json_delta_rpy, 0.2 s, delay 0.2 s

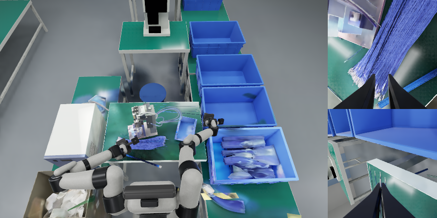R 599 -393 68, 79 -6 -60, -60 9 -80, 1. L 368 192 86, 47 -10 -87, -81 -44 -39, 16. Camera -90 -46 1288, 53 -2 -85, -3 -100 0

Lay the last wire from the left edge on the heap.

{"right": {"grip": 0.00}, "left": {"position": {"x": 3.1, "y": 20.4, "z": -0.4}, "rotation": {"roll": -2.2, "pitch": 1.7, "yaw": 7.1}, "grip": 0.19}}
